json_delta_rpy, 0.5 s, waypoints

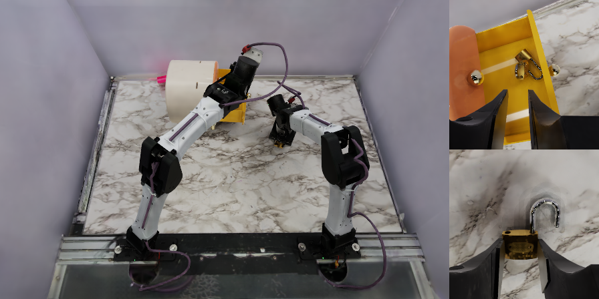R 408 -186 21, 36 -19 -91, -42 -91 2, 37. L 506 -7 250, 88 -15 -45, -27 -94 -22, 23. Camera -154 49 962, 49 -1 -87, -1 -100 0

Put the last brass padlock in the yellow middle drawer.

{"right": {"position": {"x": -72.2, "y": 11.7, "z": 85.9}, "rotation": {"roll": 16.1, "pitch": 4.9, "yaw": 30.5}, "grip": 0.00}, "left": {"position": {"x": -26.7, "y": 3.5, "z": 17.3}, "rotation": {"roll": 5.6, "pitch": 2.0, "yaw": -8.3}, "grip": 0.36}}
